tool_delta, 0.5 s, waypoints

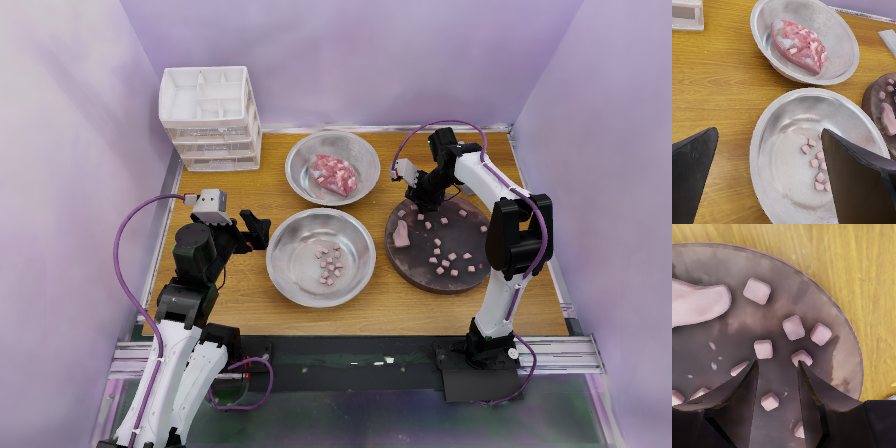R 243 876 565, -37 92 14, 24 -5 97, 32. L -195 717 417, 24 25 94, 94 -30 -16, 86. Camera 965, 0 87 50, 100 0 0

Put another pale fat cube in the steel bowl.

R487486529507502502499 L500500500500500500500
